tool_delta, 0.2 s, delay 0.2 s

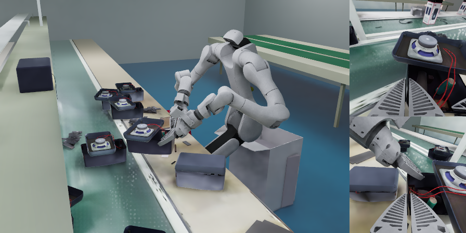R -4 684 1618, -21 58 -79, -98 -8 20, 6. L -69 696 1527, -73 66 16, 13 -10 99, 5. Camera 869, 0 34 94, 100 0 0

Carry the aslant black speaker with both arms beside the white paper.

R459458470503499498494 L452540478503501497495
